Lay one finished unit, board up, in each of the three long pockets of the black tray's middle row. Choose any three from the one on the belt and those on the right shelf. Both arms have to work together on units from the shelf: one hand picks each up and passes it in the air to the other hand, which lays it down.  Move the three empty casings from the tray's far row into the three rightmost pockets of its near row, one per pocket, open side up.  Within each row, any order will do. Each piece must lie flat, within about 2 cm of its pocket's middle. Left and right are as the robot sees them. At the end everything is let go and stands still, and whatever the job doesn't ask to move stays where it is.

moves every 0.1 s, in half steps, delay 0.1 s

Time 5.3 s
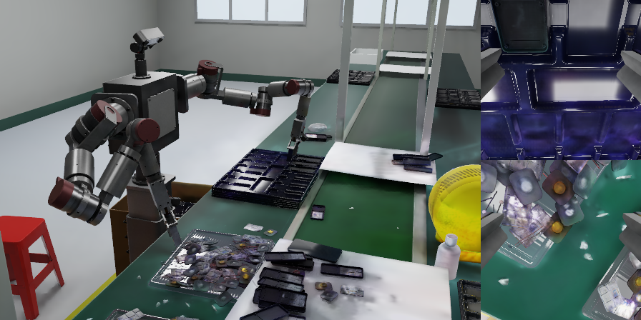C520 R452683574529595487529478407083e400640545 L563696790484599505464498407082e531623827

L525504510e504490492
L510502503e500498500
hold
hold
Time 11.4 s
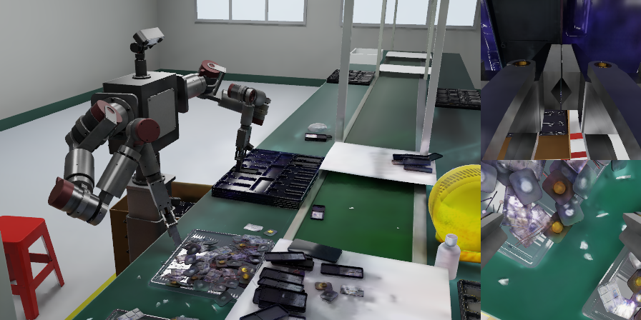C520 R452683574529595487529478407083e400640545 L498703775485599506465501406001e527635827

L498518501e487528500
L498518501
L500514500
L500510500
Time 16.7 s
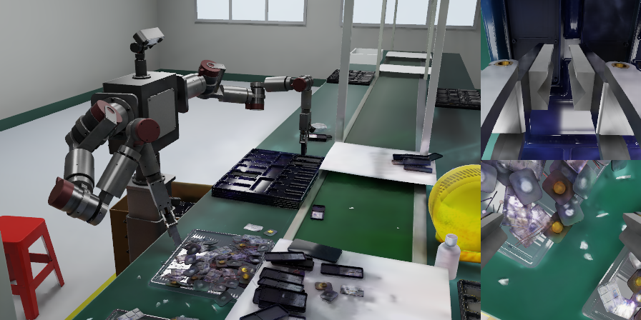C520 R452683574529595487529478407083e400640545 L580700827500600499465499406012e522622850

L501522502
L501522502
L499522503
L498520501
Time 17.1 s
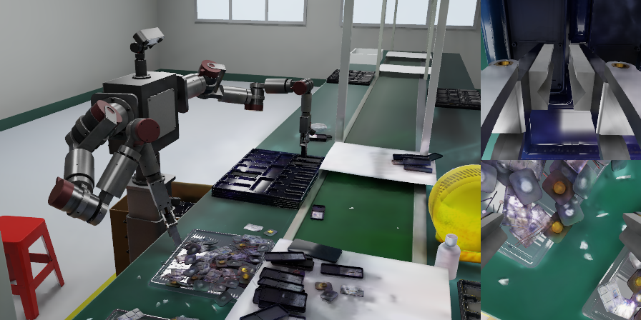C520 R452683574529595487529478407083e400640545 L581704828500600499465499406012e522623850

L498518501
L498514501
L498510501
L498506501502500499487
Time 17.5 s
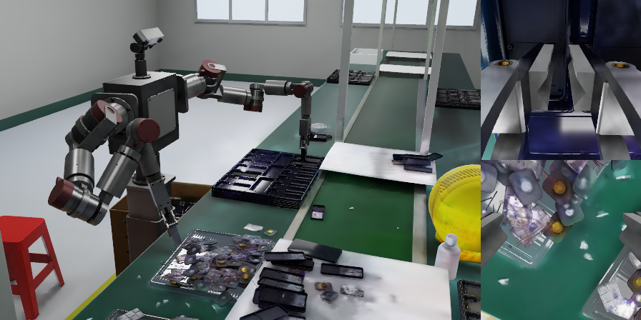C520 R452683574529595487529478407083e400640545 L581707828500600499465499406012e521624850

L500502500502500499487
L500500500500500500495
hold
hold
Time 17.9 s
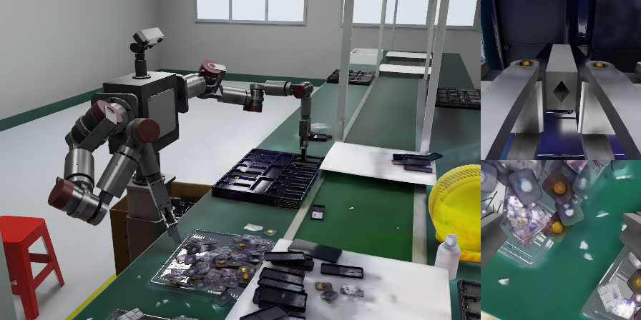C520 R452683574529595487529478407083e400640545 L581707828500600499465499406000e521624850

hold
L500490500
L500478500
L499450498
L501426497
L503416497
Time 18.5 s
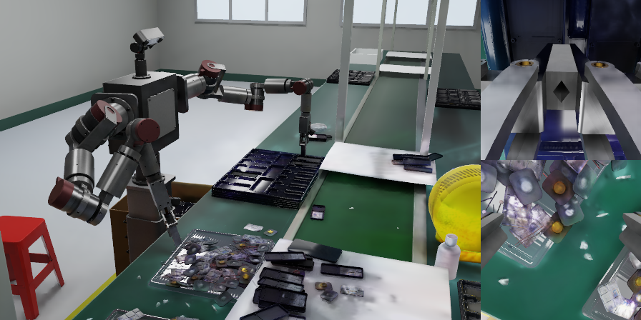C520 R452683574529595487529478407083e400640545 L580699828499600500465500406000e522622850

L503418497
L503452497
L505484496
hold
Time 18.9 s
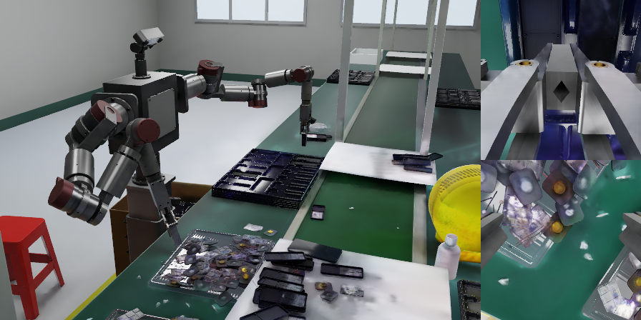C520 R452683574529595487529478407083e400640545 L580688828500600499465499406000e524618849

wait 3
L500510500500500500516
L500520500500500500516
L498522501501500502513
L496520501
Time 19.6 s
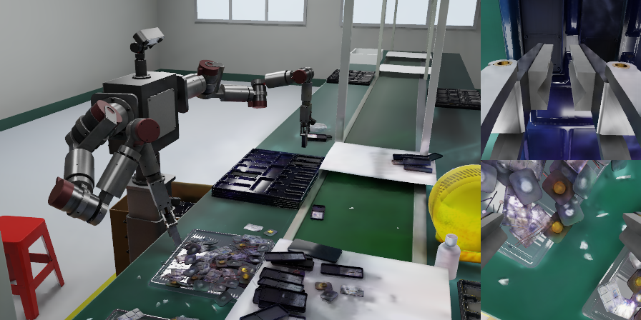C520 R452683574529595487529478407083e400640545 L581690828500600499466500406014e523619849

L498518501
L498516501
L498512501
L500512500
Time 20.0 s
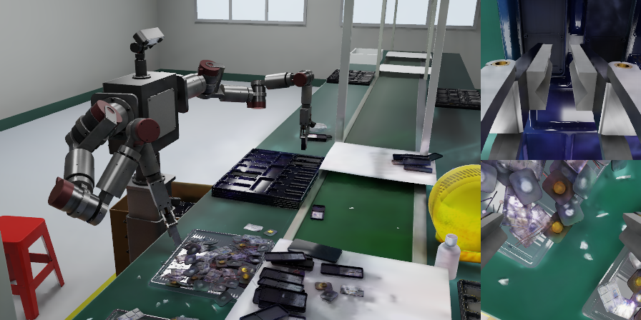C520 R452683574529595487529478407083e400640545 L580694829500600500466500406014e523620850

L500512500
L497510499
L498510501
L500510500
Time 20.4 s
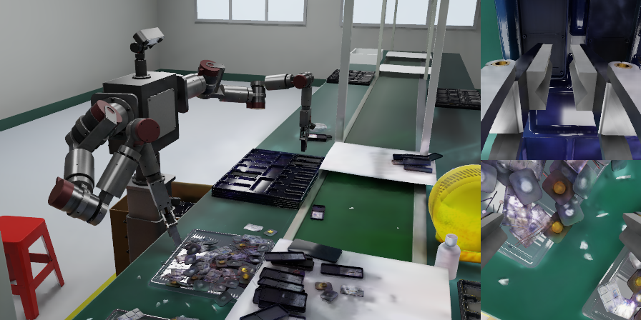C520 R452683574529595487529478407083e400640545 L580696829500600500466500406014e523620850

L500508500
L500508500
L500508500
L498506501
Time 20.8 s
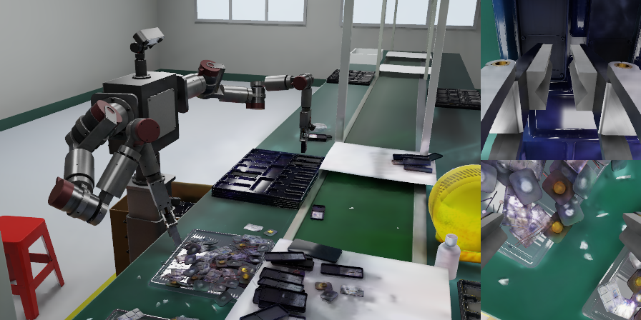C520 R452683574529595487529478407083e400640545 L581697829500600500466500406014e523621850

L498506501
L500506500
L499504498
L499504498
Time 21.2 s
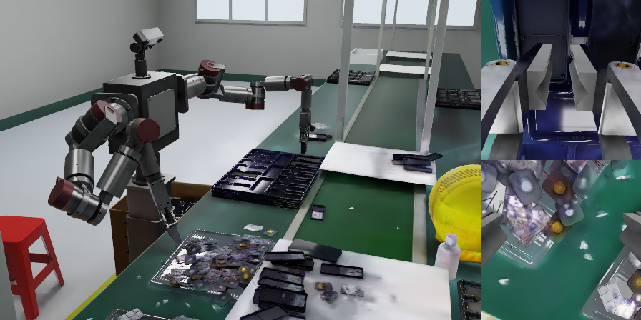C520 R452683574529595487529478407083e400640545 L580698829500600500466500406014e522621850

L500506500
L500506500
L498506501
L498506501
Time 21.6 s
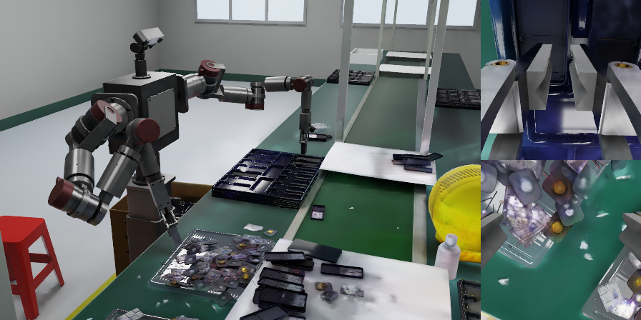C520 R452683574529595487529478407083e400640545 L580700829500600501465500406014e522622850

L500504500
L500504500
hold
hold
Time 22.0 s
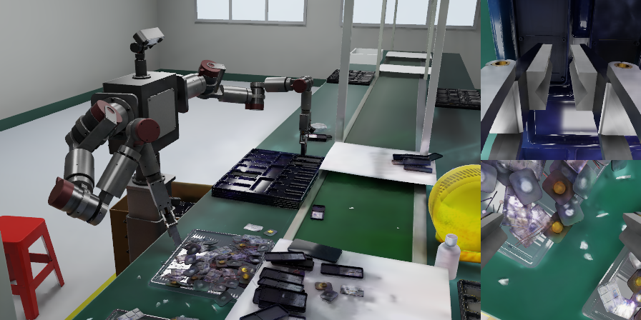C520 R452683574529595487529478407083e400640545 L580700829500600501466500406014e522622850

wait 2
L498510494
L498522490
L499526492500502500500
L497526493
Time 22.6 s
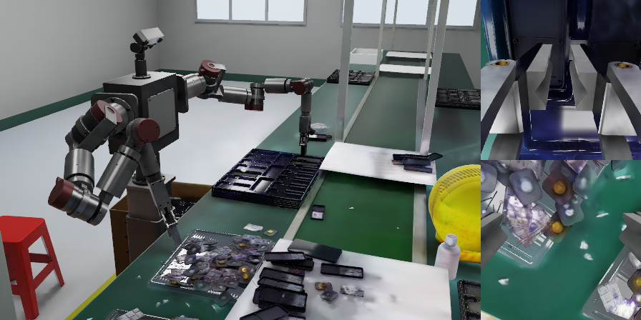C520 R452683574529595487529478407083e400640545 L580704828500600500465500406014e522623850

L497522497
L498518501
L500512500
L499510498
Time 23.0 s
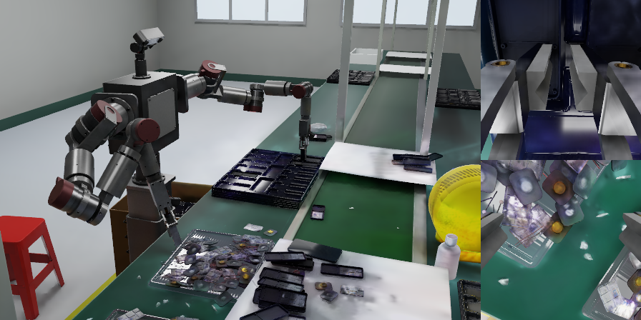C520 R452683574529595487529478407083e400640545 L580707827500600500465500406014e522624850

L499506498500500500485
L498502501500500500485
L498500501500500500494
hold
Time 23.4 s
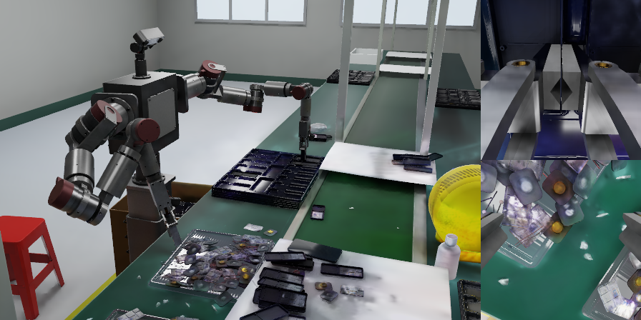C520 R452683574529595487529478407083e400640545 L580708827500600500465500406001e521625850

hold
hold
L500488500
L500478500
L502450499
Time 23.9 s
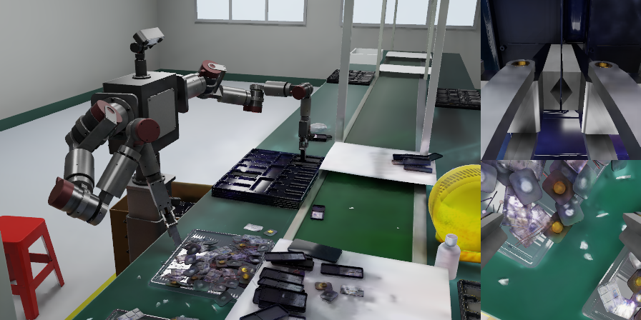C520 R452683574529595487529478407083e400640545 L580707827500600500464500407001e522624850

L502426499
L504418499
L504418499
L504450499
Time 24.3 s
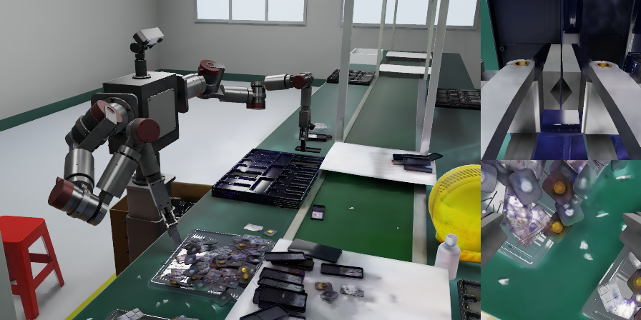C520 R452683574529595487529478407083e400640545 L579691827499600501464500407001e523620849

L506482498
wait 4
L499500496e499502503
L496502484e501502497
L490506467e504506492
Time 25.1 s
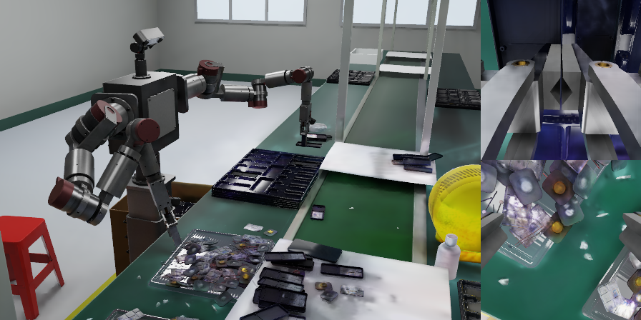C520 R452683574529595487529478407083e400640545 L580689826500600500465500406001e524619848

L484508452503500501499e507508485
L479512439e511510477
L472514425503502501499e511514472
L463516418503502503499e513514467
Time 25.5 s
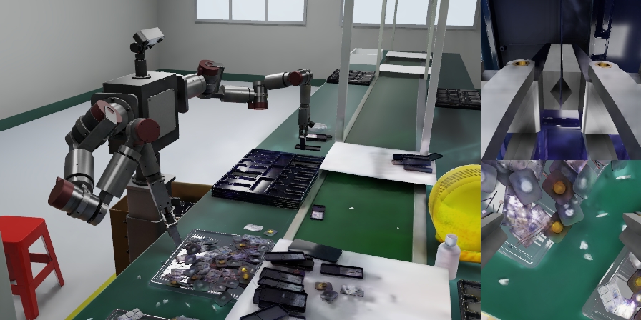C520 R452683574529595487529478407083e400640545 L576690814500600502467502406001e526620844

L455516408e513516461
L445516403503504501499e512518459
L434518403505504502499e513520455
L426520404505504502499e512520451
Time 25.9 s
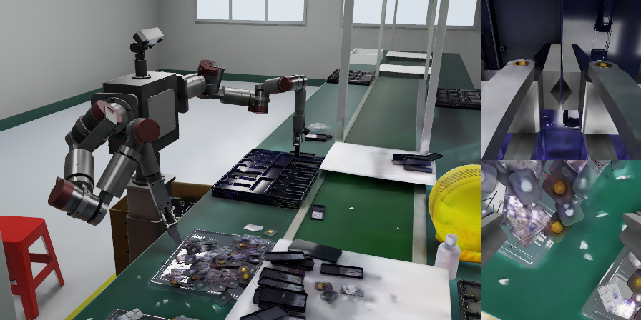C520 R452683574529595487529478407083e400640545 L565694794498600504467504406001e528624837

L418518405e508522452
L409516410e505524451
L401516417502504499499e505524449
L397514423e503524445
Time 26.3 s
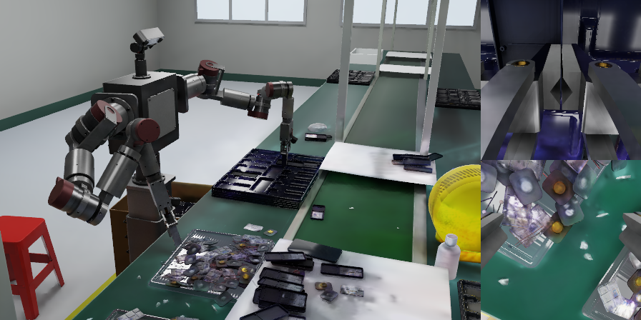C520 R452683574529595487529478407083e400640545 L546697775499600506467505406001e530629826

L394510433e499524447
L393508442e497522448
L394506452499504498499e496522448
L397504459497504497499e493522452
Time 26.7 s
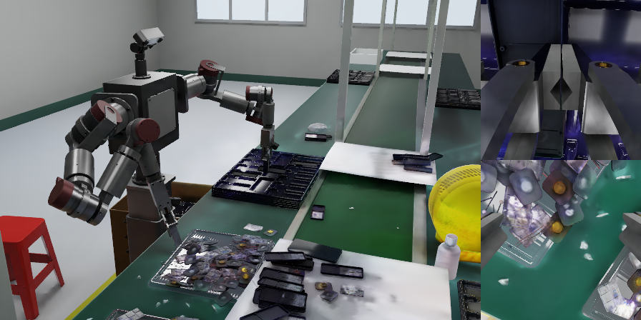C520 R452683574529595487529478407083e400640545 L524699763499600506467506406001e529633816

L403504468496506500499e492520456
L409502479496504500499e491518459
L417500484e489518459
L425498487496504500499e488516462
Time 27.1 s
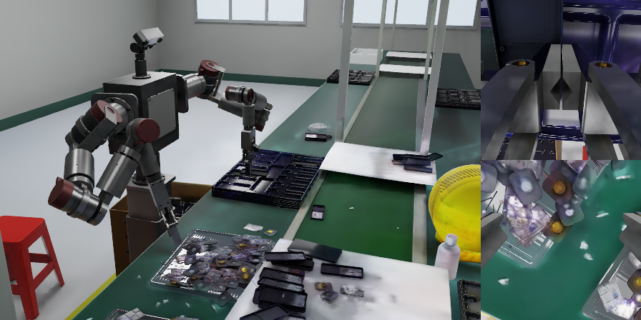C520 R452683574529595487529478407083e400640545 L505700757501600504467504406001e528637807

L435498492494504500499e490514472
L445498497e491510476
L459498498e492508479
L470498499498502501499e494506485
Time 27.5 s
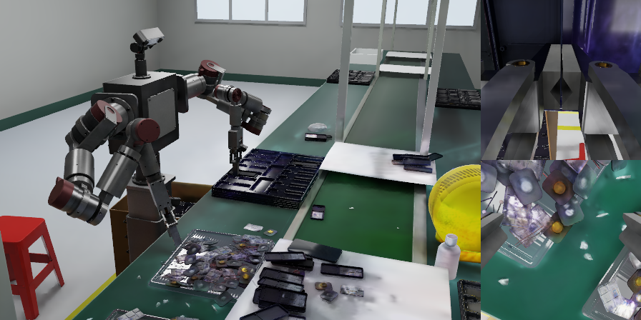C520 R452683574529595487529478407083e400640545 L494699756501600501466501406001e526639801

L483498500e496504495
L494500500e498502501
hold
hold
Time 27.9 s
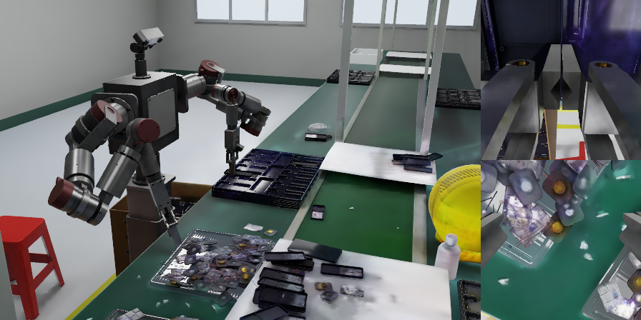C520 R452683574529595487529478407083e400640545 L492699756500600500465501406001e525640800

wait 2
L498508501
L497516499
L498520501498500501499
L496520501
L497520503e485526510
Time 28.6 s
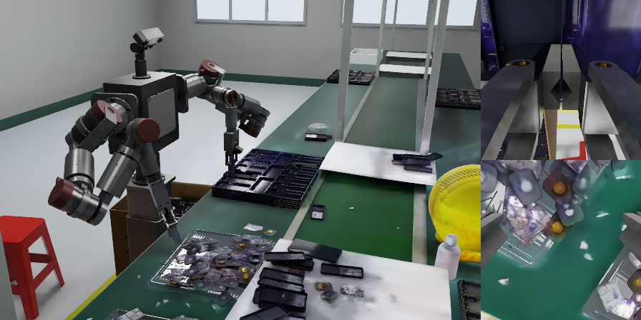C520 R452683574529595487529478407083e400640545 L490703757500600500465500406001e524643801

L498520501e484528508
L498520501
L498518501
L500514500
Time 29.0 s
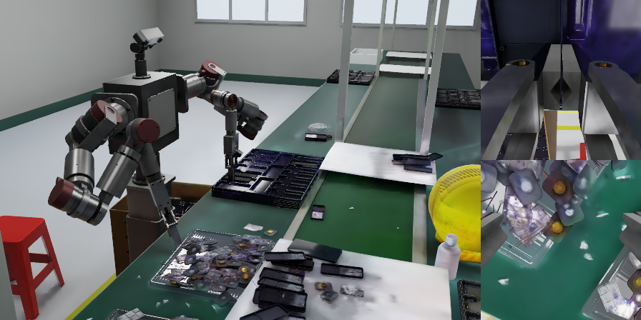C520 R452683574529595487529478407083e400640545 L490706757500600500464500407001e522646803

L500510500
L501504502500498500514e490514502
L501502502500498500513e491512499
L498502501500500500510
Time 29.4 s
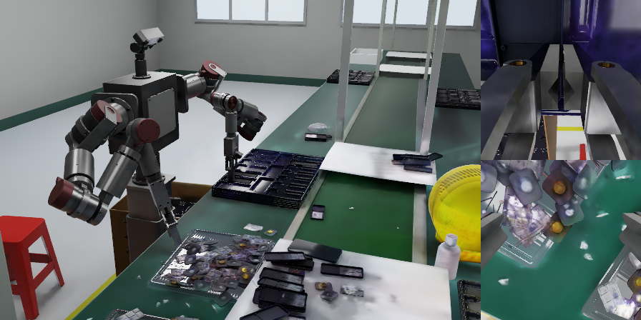C520 R452683574529595487529478407083e400640545 L490708757500600500465500406011e521648804

hold
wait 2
L500486500
L500472500
L501458497
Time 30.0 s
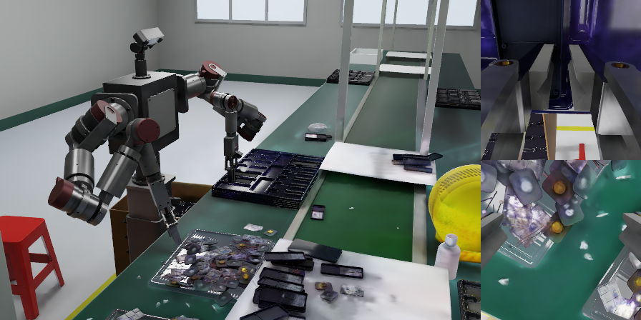C520 R452683574529595487529478407083e400640545 L490706757500600500466500406012e521647802

L501448497
L501468497
L501492497
hold
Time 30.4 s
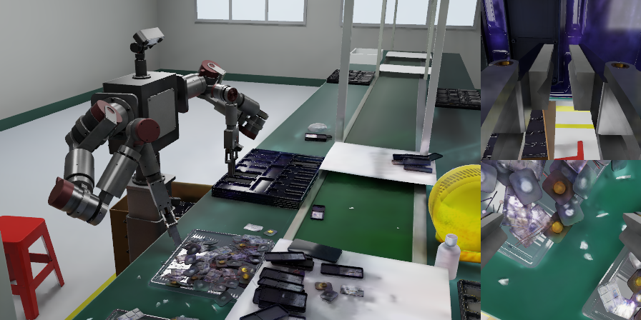C520 R452683574529595487529478407083e400640545 L491699757500600499466500406012e523644799

hold
L502500499e501500502
L510500498e502498506
L521502499e504498511
L530504500503500501500e506496517
L540504500e508494522
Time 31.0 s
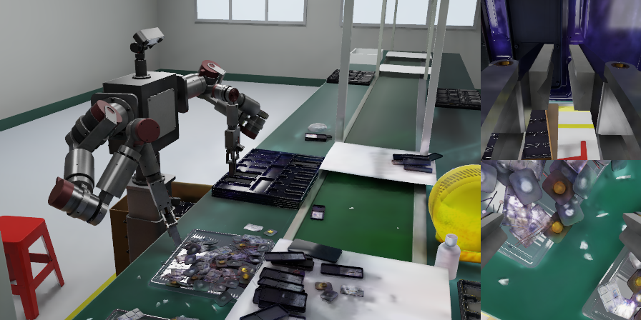C520 R452683574529595487529478407083e400640545 L493700757499600501464501407012e523644801

L551504500503498503500e509494529
L563504502e508492533
L573506507501496502500e510492537
L580506513501496502500e509490541
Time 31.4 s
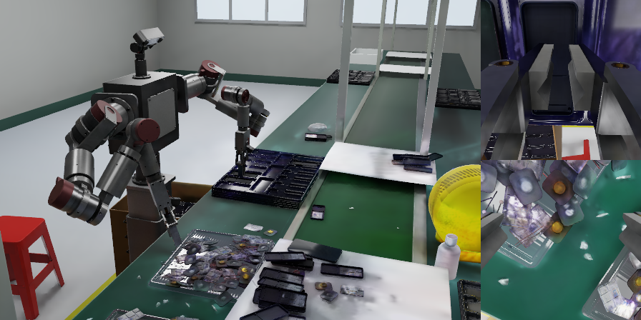C520 R452683574529595487529478407083e400640545 L506700757498600502463501407012e525642807

L587506521e507488542
L594506529503496501500e508486544
L599504538e507484547
L605502546501494502500e504484550
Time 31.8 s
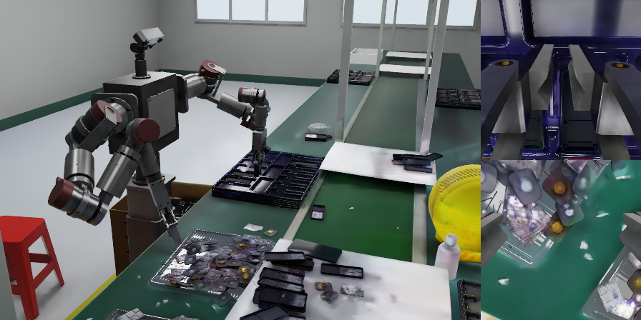C520 R452683574529595487529478407083e400640545 L525702762496600503464501407012e526639817

L606502556e503484552
L605502565497496499500e501484553
L605500576e499484554
L598498585e497482548
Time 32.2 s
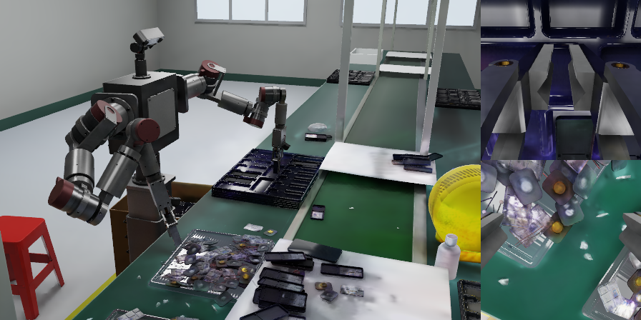C520 R452683574529595487529478407083e400640545 L547702775496600501464500407012e527636827

L590496592e496482546
L583494597499496498500e494482547
L576494600499496496500e492482546
L564494598e490484542
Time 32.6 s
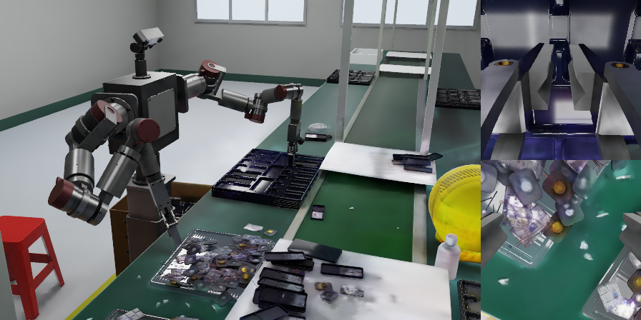C520 R452683574529595487529478407083e400640545 L565701794497600500464499407012e526632836

L555492597499498498500e491484538
L546492589499498496500e491486533
L537494582e490488529
L527494571501498497500e492488524
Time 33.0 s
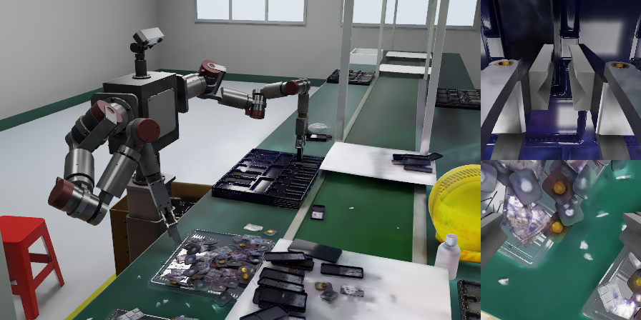C520 R452683574529595487529478407083e400640545 L575700812499600499464499407012e524629843

L520494559e494490519
L514496542e496494512
L507498525e498496507
L503500509e499498503
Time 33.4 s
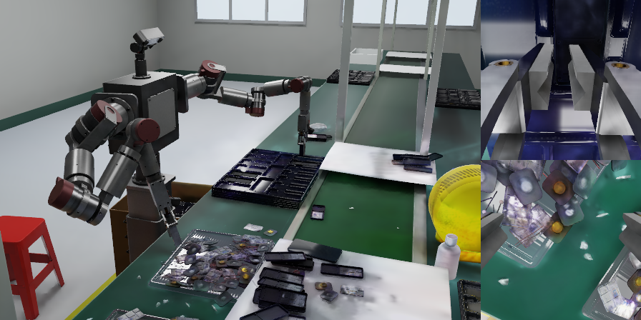C520 R452683574529595487529478407083e400640545 L578699821499600500465500406012e523628846

hold
hold
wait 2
L497510499
L497520497
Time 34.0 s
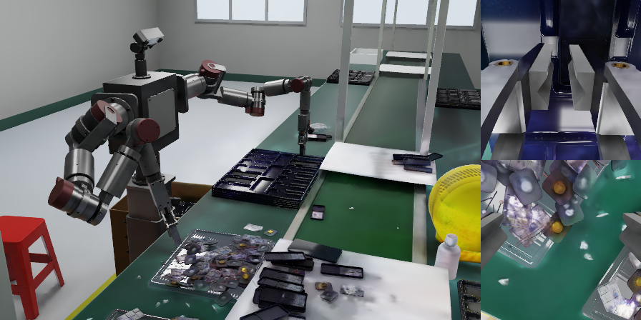C520 R452683574529595487529478407083e400640545 L578699822500600500465499406012e523628846

L497524499500498500500
L497522499
L497522499
L497524497500498500500
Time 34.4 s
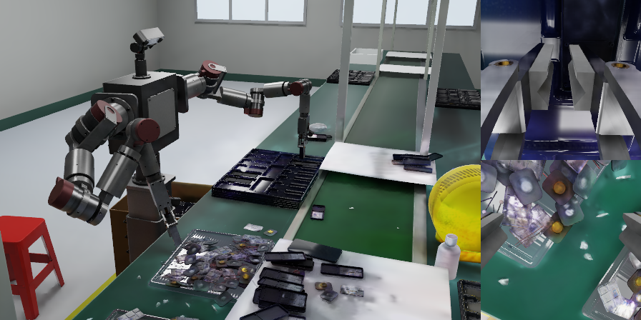C520 R452683574529595487529478407083e400640545 L578704822500600500466500406012e522630847

L497522499
L498518501
L500514500
L500510500
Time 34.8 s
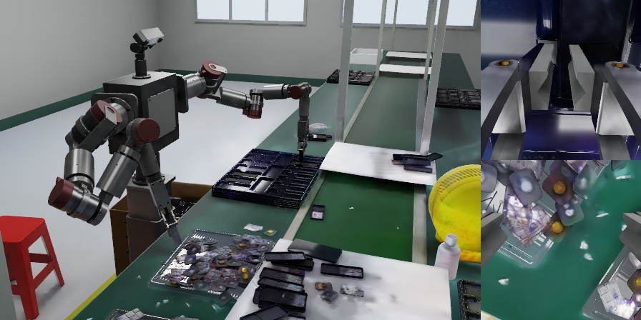C520 R452683574529595487529478407083e400640545 L578707822500600500467500406012e521631847

L499504498500500500487
L500502500500500500487
hold
hold
